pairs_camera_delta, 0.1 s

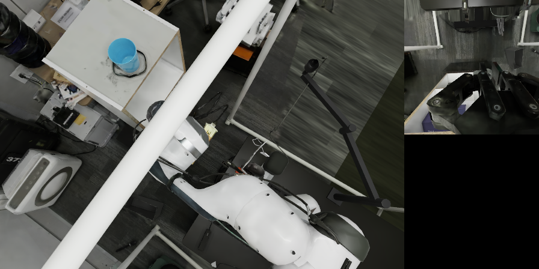R -46 35 973, 19 27 95, -58 81 -11, 18. Camera 1224, 0 -17 -99

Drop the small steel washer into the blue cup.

position x=-12 y=-33 z=-69 rotation rx=+3.5 ry=-6.4 rz=+1.1 grip=-18
